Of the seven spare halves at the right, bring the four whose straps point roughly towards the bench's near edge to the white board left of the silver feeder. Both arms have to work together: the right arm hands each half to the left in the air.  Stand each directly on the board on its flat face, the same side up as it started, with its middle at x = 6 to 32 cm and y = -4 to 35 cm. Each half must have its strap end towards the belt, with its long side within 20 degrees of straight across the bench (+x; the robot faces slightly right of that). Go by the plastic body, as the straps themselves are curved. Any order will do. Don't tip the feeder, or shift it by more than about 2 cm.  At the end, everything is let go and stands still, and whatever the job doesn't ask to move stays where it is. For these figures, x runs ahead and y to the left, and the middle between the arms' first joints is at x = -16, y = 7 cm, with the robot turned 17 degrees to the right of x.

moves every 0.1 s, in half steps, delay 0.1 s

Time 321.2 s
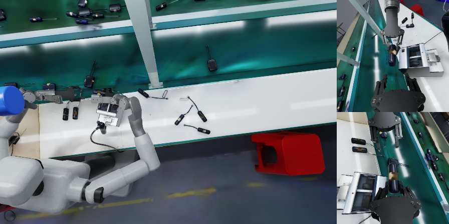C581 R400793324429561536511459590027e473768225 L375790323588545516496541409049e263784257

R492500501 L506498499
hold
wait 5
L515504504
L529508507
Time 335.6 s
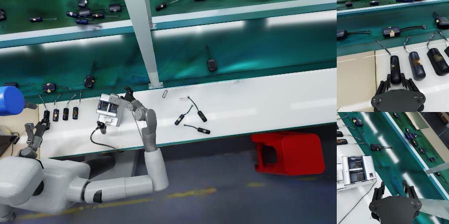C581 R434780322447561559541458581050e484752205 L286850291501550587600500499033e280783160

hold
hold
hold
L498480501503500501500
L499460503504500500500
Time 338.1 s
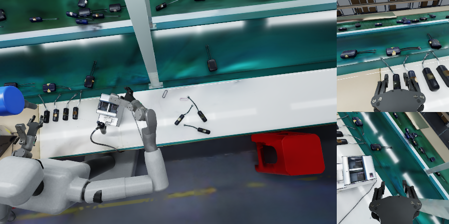C581 R434780322447561559541458581050e484752205 L285830295501536593600500499042e279778157

done
